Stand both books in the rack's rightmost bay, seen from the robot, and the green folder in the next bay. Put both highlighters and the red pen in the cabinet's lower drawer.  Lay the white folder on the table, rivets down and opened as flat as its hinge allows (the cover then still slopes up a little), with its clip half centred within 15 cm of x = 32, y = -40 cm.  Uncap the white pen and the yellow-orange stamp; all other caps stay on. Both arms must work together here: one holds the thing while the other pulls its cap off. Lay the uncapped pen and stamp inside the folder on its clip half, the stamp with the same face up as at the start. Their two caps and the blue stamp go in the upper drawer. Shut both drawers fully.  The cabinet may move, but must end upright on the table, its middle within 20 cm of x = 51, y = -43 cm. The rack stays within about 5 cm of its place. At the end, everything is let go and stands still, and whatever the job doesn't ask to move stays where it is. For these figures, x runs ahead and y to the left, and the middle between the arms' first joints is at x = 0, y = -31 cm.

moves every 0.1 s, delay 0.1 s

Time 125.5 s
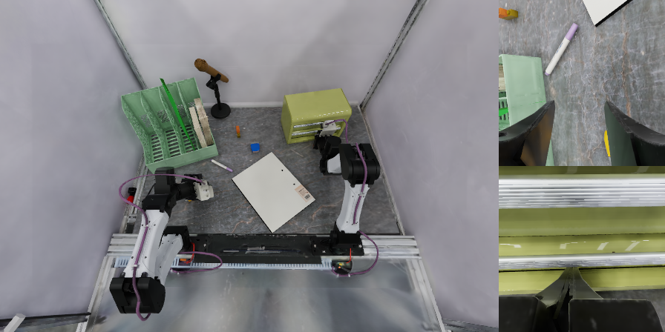C561 R574728424490515598600502510000 L447707348564557551511559420047

R493494502503497501500
R494494501503497501500
R495494501502497500500
R496495501
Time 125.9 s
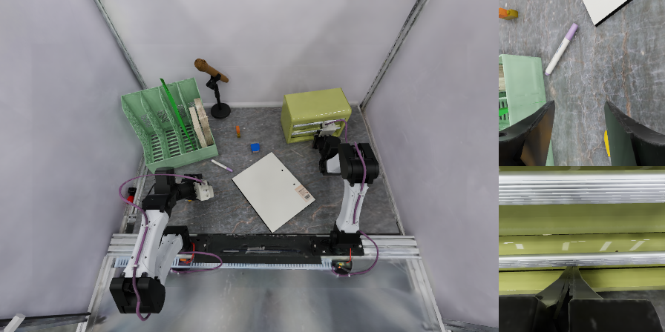C561 R574728424489514598599503511000 L447707348564557551511559420047

R498495501
R499496501
R500497501
R501497501
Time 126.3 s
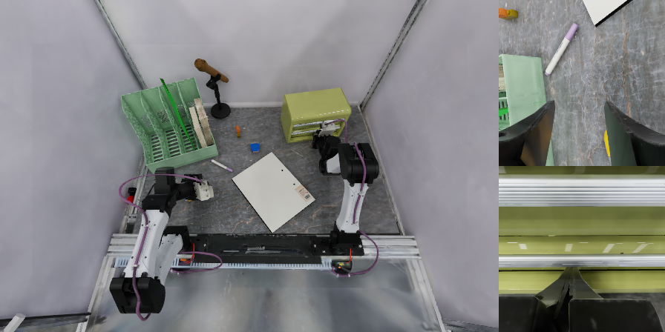C561 R572728424487513598599504513000 L447707348564557551511559420047

R501497501
R501498501
R501498501
R502498501
R502498500
R502499500
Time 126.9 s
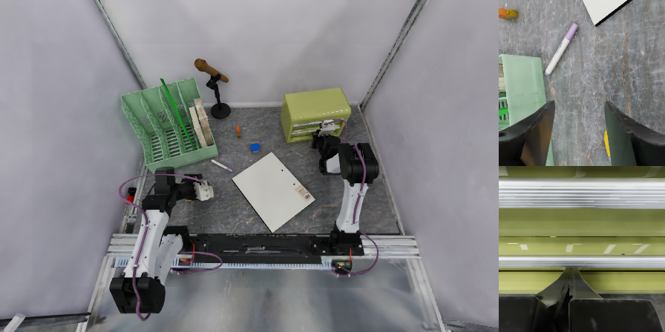C561 R572727425486513598599504513000 L447707348564557551511559420047

R502499500
R502499500
R502499500
R503508485497501502500
R504517470493502504500
R505519448485504509500
R505522430475505513500
R504513428471508517500
R504511431467510520500
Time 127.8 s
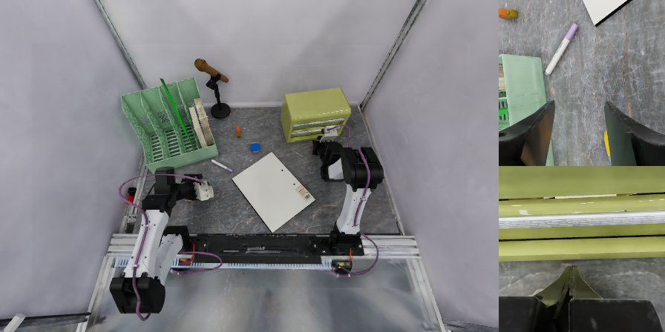C561 R571727413486518597599511512000 L447707348564557551511559420047

R504522431463512521500
R504539426457514522500
R504550420453515521500 L494499505501496502500
R505553417452517520500 L488499510502493504500
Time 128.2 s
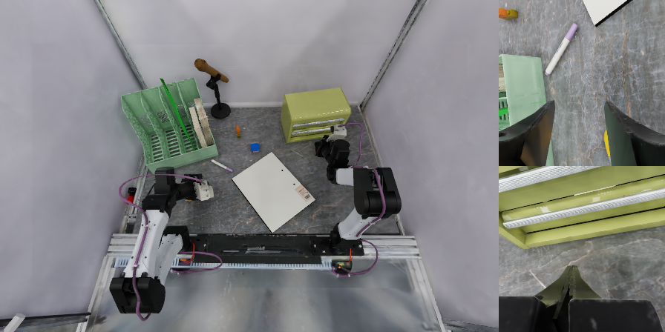C561 R569716400486530594595531504000 L447707348564557551511559420047

R506551415451519519500 L503501505507497508500
R506549413451520518500 L519502499512503510500
R506548410450521516514 L534504492515508511500
R506542410451522515505 L535503491516508509500
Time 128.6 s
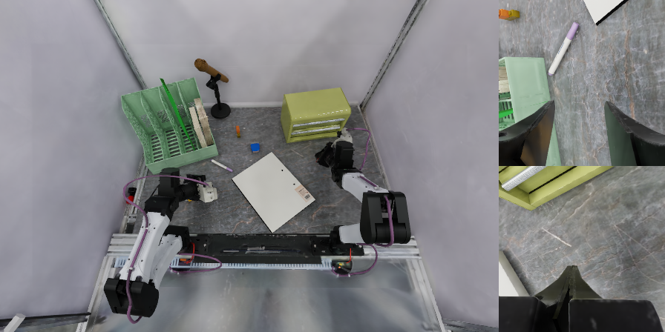C561 R568717384488553584587546483000 L451708347562559552504564423047

R506534411452524513500 L531502495516503507500
R505528410452524511500 L529501498517500505500
R505525410452525509500 L530498498518498502500
R504523410452524508505 L530493499520496499500
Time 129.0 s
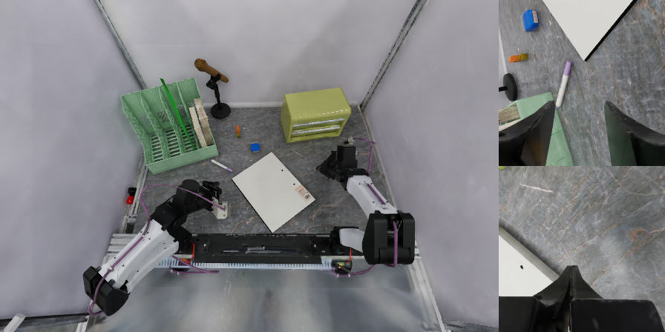C561 R567718368491574566574549455001 L464710340566557549486574434047

R504522412453524506505 L531489498521494496505
R505521415455523504505 L533488496521493493505
R504521421457522502505 L533489492520490492505
R504521426460521500505 L533489490520488490500
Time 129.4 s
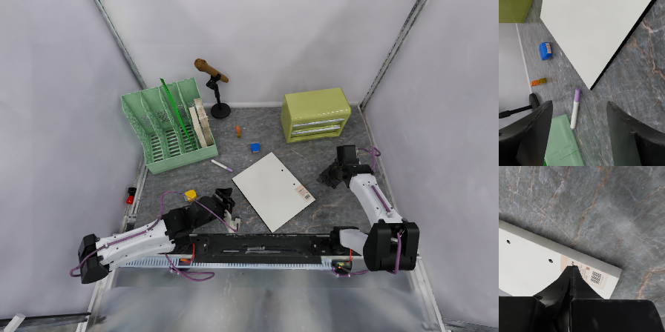C561 R566718353492590544560539430001 L477712334569550552479583449052

R504523434463521499505 L532489486520487489500
R504525439466521497505 L530489483519486487500
R504529443467518496505 L527495480517488490500
R504532444469515495505 L525501477515490492500
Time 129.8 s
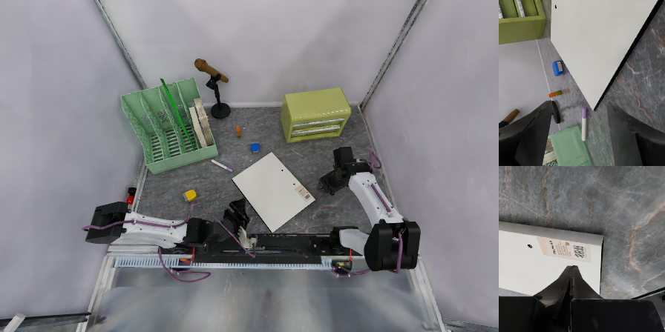C561 R564719344494596526546526415001 L489717325568544559474590464053

R507529450473511495505 L515494488511490491500
R510526454476508494505 L509485497506491488500
R511521458479506494505 L506474504503491484500
R512519460480504494505 L505476504501492486500
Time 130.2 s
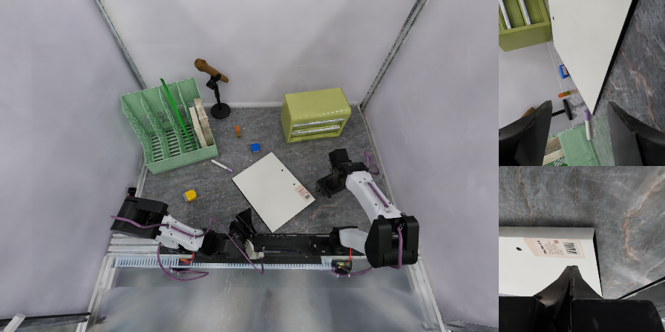C561 R563722341494598519539520410001 L492722319566539565471592474053

R512519460480503494505 L504480503501494489500
R512519460481503494505 L503484503500495491500
R510517462482502495505 L503487502500496493500
R508510470486502496505 L502491501500497495500
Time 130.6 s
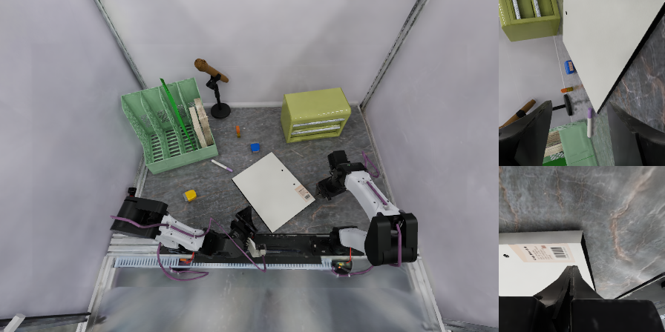C561 R564725337497599512538512408001 L493718320565533568479594474053

R505503479490501497505 L501495500
R503501486493501498505
R502500491496500499505
R501499495498500500505 L500502499
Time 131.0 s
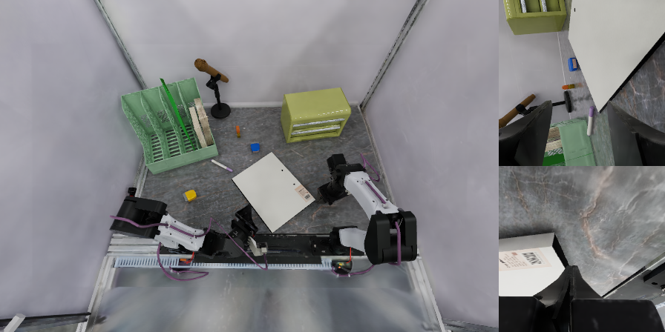C561 R565727332500600503537503407001 L494716321565530570484595473053

R500499498500500501505 L500502499
R499499500500500501505 L500502499
R499499501501499501505
R498499501501499501505
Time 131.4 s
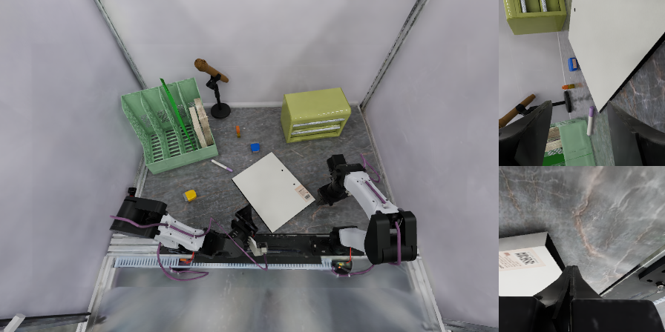C561 R565727330500600501537501407001 L494716321565530570484595473053

R499499502501500501505
R499500502501500501505
R499499502501500501505
R498499502501499501505
R498499502501499501505
R498500501501500501505
R499509506503500501505
R499518511505500501505
R500526505502500500505
R500529501499500500505
R500521501499500500505
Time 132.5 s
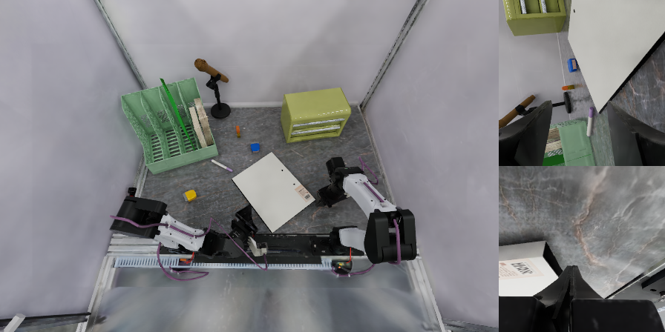C561 R565732330500600501537501407001 L494716320565531570484595473053

R500512503500500500505
R497504509502499500505
R495502512502499500505
R493502515502499500505
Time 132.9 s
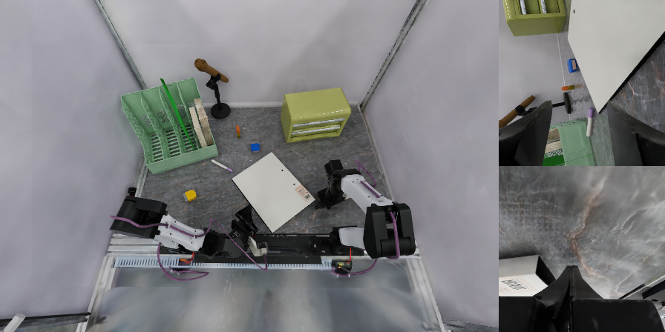C561 R565736330500600500537500407001 L494716320565531569484595473053

R491501519503500500505
R491498530503501500505
R491497540504504500505
R492497546503505500505
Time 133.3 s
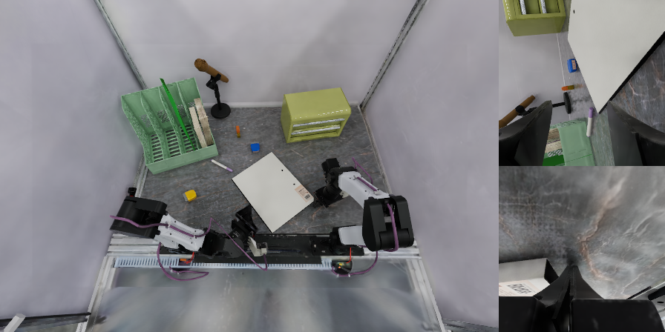C561 R564737333500600498538499408001 L494716320565531569484595473053

R492497547503506500505
R490497547504504500505
R488497547504503500505
R485498546504502500505
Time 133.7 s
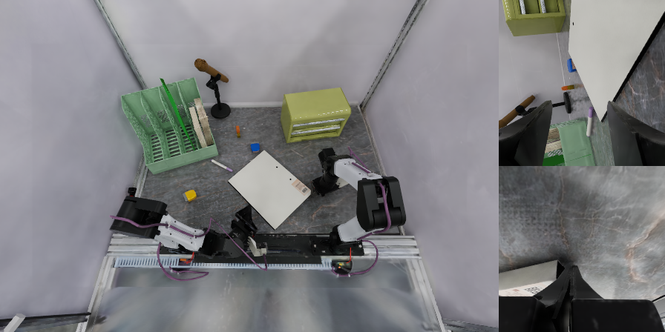C561 R562736344500600498535498406001 L494716320565531569483595473053

R484498546503501500505
R483498545503501500505
R483498544503501500505
R487498522499499501505
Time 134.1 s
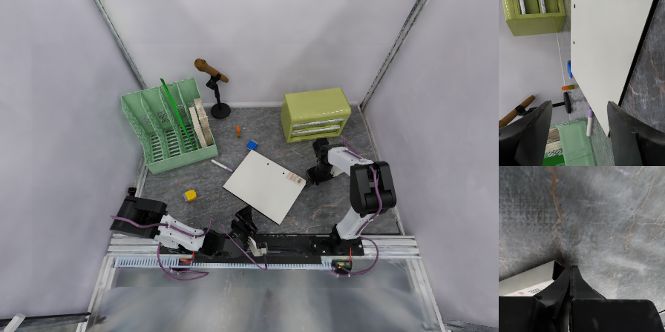C561 R558736357500600500535500406001 L494716320565531569483595473053

R491498501495497501505
R494477496500492508506
R494456501507488514506
R492454506513482523514
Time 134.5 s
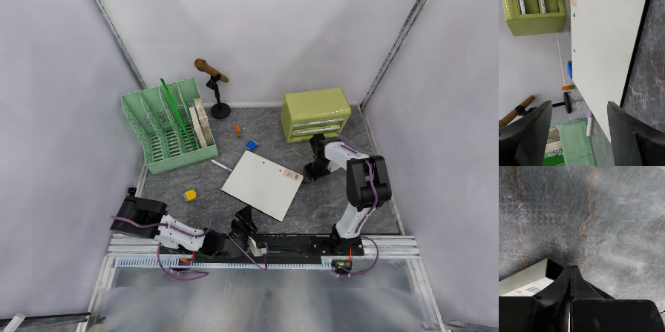C561 R556735360496600498538500408002 L494716320565531569483595473053

R491458507518478530512
R490472501519475533519
R487484497520473534511
R486486495524473535518
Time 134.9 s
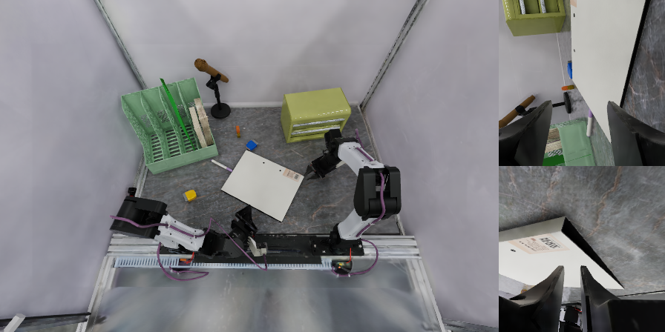C561 R556725360471595509549522416021 L494716320565531569483595473053

R486482499530475535511
R489479501534478534518
R491478501537480533511
R493479501537482530516 L502497500499500497500
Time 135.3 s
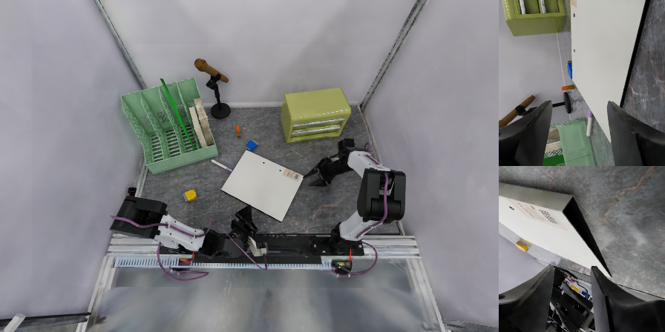C561 R554723356441579517551553432041 L494716320565531569483595473053

R495480501537484528509 L504494499499500495500
R497482501537487525513 L505501499499500495500
R498486501535489523508 L504508499499500495500
R500492501533491519512 L503516499499500497500
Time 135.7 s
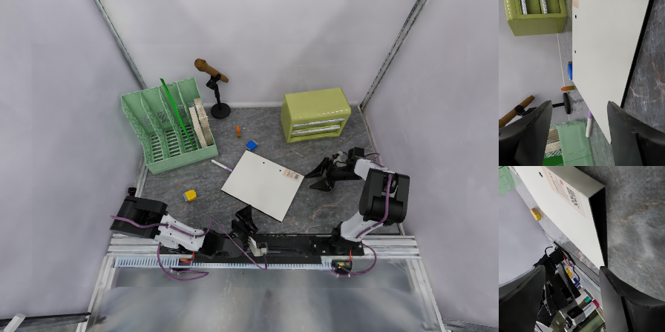C561 R555721354422556528541580456057 L494716320566530569486595473053

R501497503532492516507 L503520499
R500508500525495514508 L502520500500500499500
R499518497517497513500 L501521500500500500500
R498514497511498510500 L501513500
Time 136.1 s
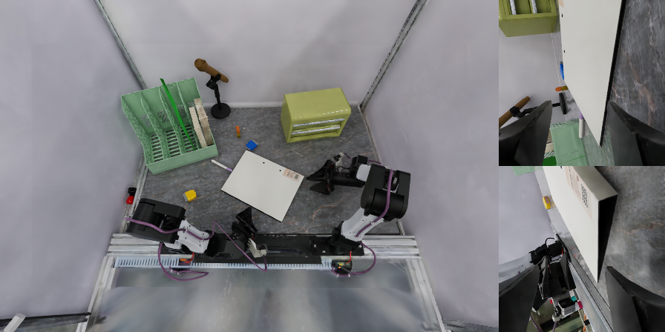C561 R555723353414539534532592476068 L493724321564532570482595474053

R498505501509499507500 L503504500
R499495505510499505500 L505497499499500496500
R499493506509499504500 L504497499499500497500
R499493504507499504500 L503499500
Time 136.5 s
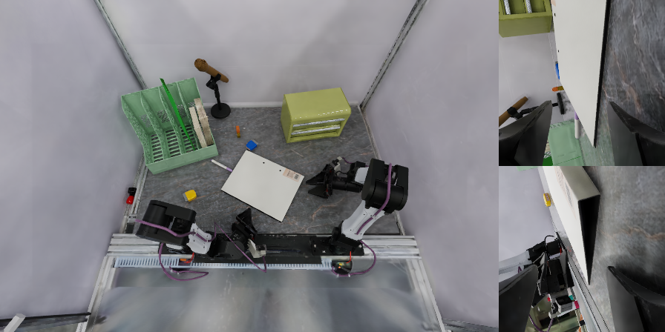C561 R555727352413534535528594479069 L493726321564532570482595474053

R499493503506499504500 L503499500
R499494502504500504500 L503499500
R499496502503500503500 L502499500
R500498501
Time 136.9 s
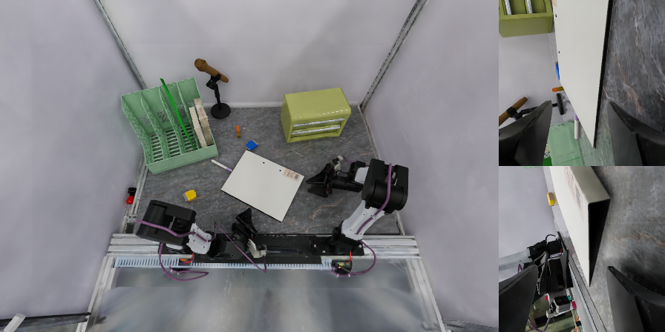C561 R555726353412530536526595484069 L493726320565531569483595473053

hold
hold
hold
R500502499
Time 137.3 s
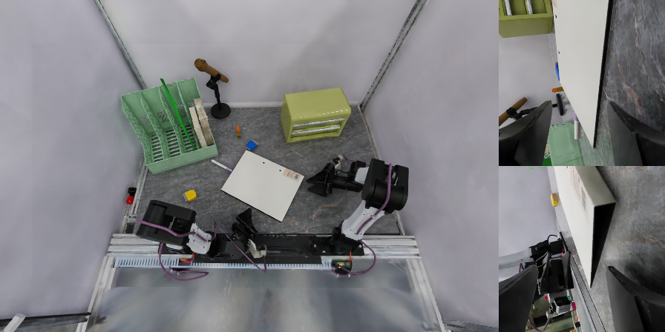C561 R555725353411528536525596486069 L493726320565531569483595473053

hold
hold
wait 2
R497500504500501499500
R495500508500503499500
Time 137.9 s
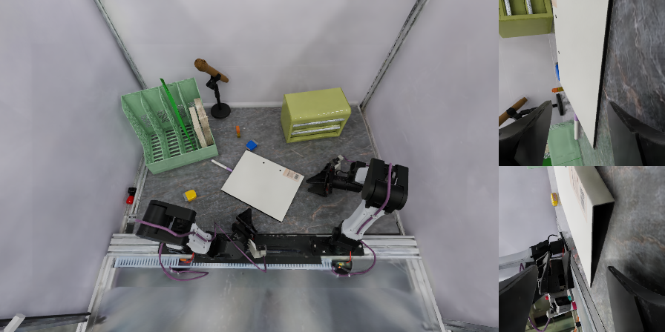C561 R555725353411528536524596485069 L493726320565531569482595473053

R491499509501503499500
R490497510502503498500
R487495507503501498500
R486497504
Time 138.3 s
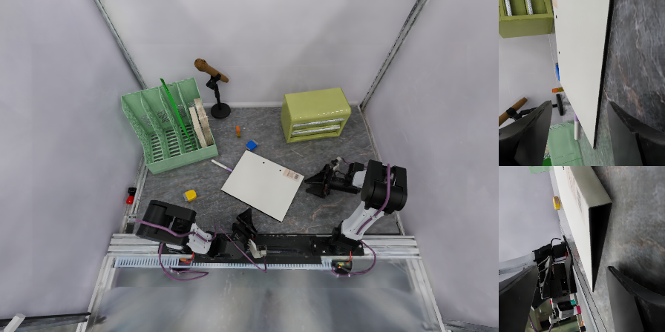C561 R553726353412527538522596483069 L494726320565531569483595473053

R491497504502501497500
R495498506502501497500
R501497512503502496500
R502497515503503496500
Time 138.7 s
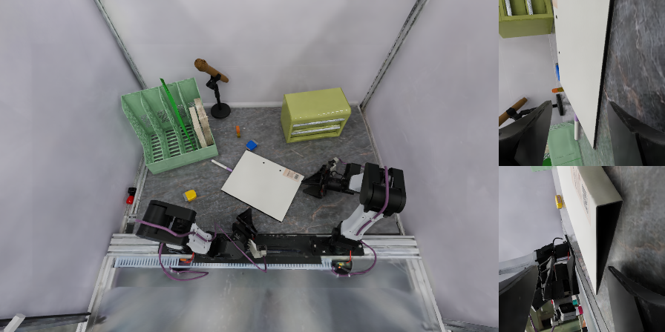C561 R550726352411526538521596483069 L494726320565531569483595473053

R497497516503503496500
R491498517503503496500
R485498516503502496500
R483498516503502496500
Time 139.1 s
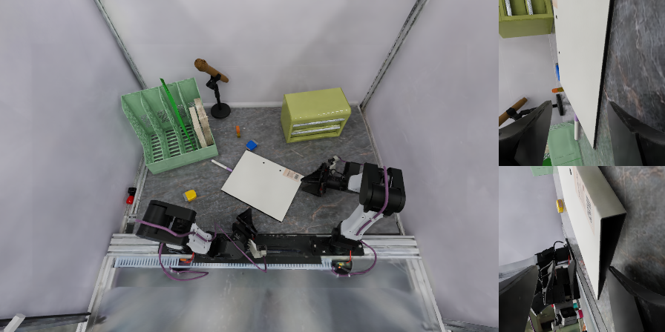C561 R548725354412526539521596483069 L494726320565531569483595473053

R482499515502502496500
R480501512501501497500
R486502512503502496500
R493502514506503495500
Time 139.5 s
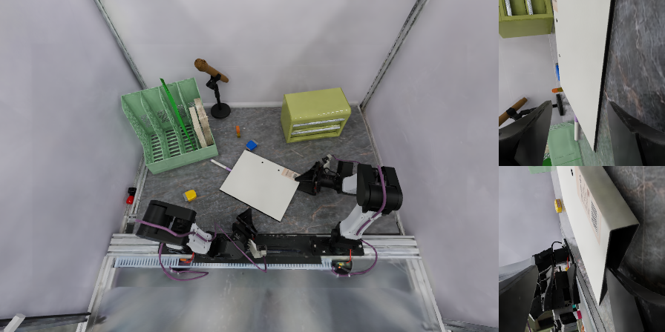C561 R542726355411527537523596484069 L494726320565531569483595473053

R499501513511504493500
R499502509515504490500
R497502505518503489500
R497500505522503487500
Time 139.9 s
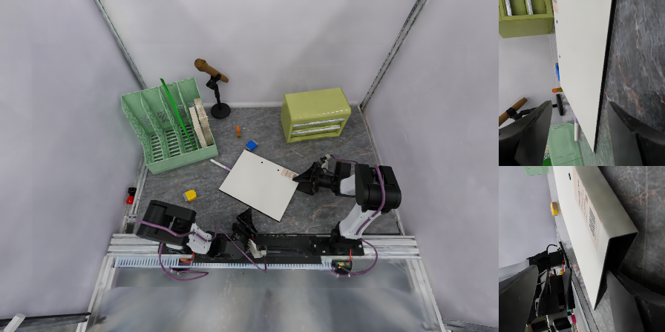C561 R541727355412528539526596487069 L494726320565531569483595473053

R497497508525503486500
R498498508525503486500
R498499508525504486500
R499500508525504485500
